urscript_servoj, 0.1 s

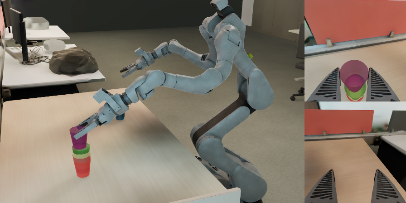R joints -73 -22 38 -130 22 -55 26, 531 -450 192, 88 6 -47, 7 -100 0, 119. L joints 19 48 3 -73 -32 49 -21, 759 521 215, 82 -4 -57, -5 -100 0, 84. Base. Camera 620 1959 865, -11 -93 -34, -99 12 0
servoj([-1.2769, -0.3816, 0.6638, -2.2749, 0.3898, -0.9565, 0.4510]) # right
rq_move(2) # right
servoj([0.3376, 0.8454, 0.0600, -1.2679, -0.5598, 0.8623, -0.3663]) # left
rq_move(77) # left
set_base([0.000, 0.000, 0.0000])

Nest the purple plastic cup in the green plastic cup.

servoj([0.3818, 0.8050, 0.0835, -1.1827, -0.5380, 0.7382, -0.3700]) # left
rq_move(101) # left
set_base([0.000, 0.000, -0.0001])
